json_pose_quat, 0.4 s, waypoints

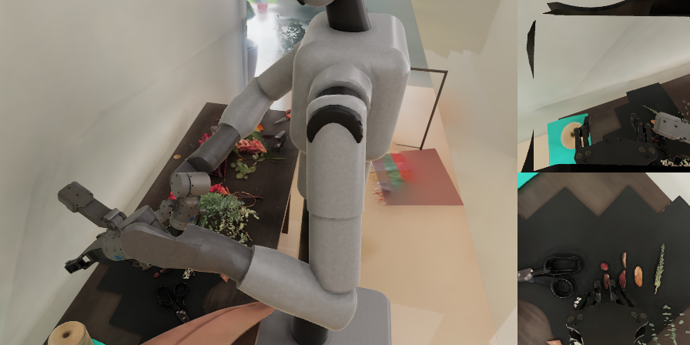R 381 176 23, 26 29 -92, 73 -68 0, 17. L 461 322 231, 77 -22 -60, -27 -96 1, 72. Camera -2 744 848, 18 -76 -62, -97 -23 0
{"right": {"position": [0.381, 0.176, 0.023], "rotation": [0.081, -0.898, -0.393, -0.179], "gripper": 0.017}, "left": {"position": [0.461, 0.322, 0.231], "rotation": [0.064, 0.888, -0.118, 0.440], "gripper": 0.072}}

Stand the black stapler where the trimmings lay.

{"right": {"position": [0.391, 0.149, 0.088], "rotation": [0.076, -0.894, -0.405, -0.177]}}
